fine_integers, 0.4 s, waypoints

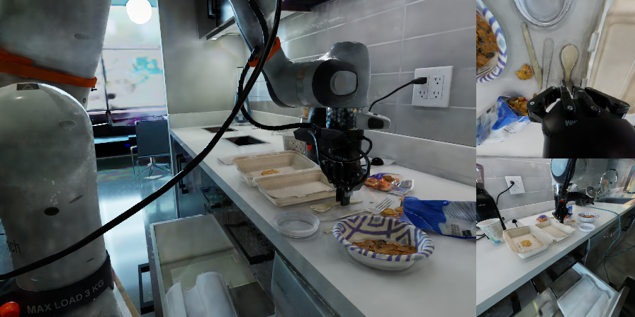R 572 -46 17, 0 -1 -100, 23 97 -1, 10. Camera -12 -450 292, 56 79 -24, 81 -58 -4
57206,-4550,1736,3705,31175,-85,955

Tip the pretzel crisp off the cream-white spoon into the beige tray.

56935,-4426,1934,3718,31188,-55,0
